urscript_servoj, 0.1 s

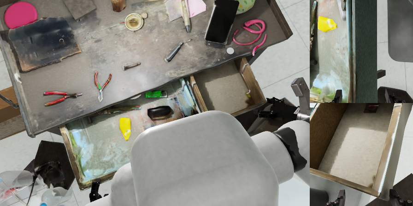R joints -60 30 33 -85 31 -2 59, 124 -413 -38, 57 50 -65, 33 -86 -38, 70. L joints 83 29 -3 -113 67 -11 12, 61 241 -32, 60 -34 -72, -77 0 -64, 70. Camera 65 40 1050, 20 -8 -98, -37 -93 0
servoj([-1.0410, 0.5202, 0.5681, -1.4831, 0.5355, -0.0331, 1.0257]) # right
rq_move(0) # right
servoj([1.4462, 0.5101, -0.0609, -1.9732, 1.1618, -0.1856, 0.2022]) # left
rq_move(0) # left

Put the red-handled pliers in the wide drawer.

servoj([1.5329, 0.5399, -0.1703, -2.1526, 1.0773, -0.1751, 0.0914]) # left
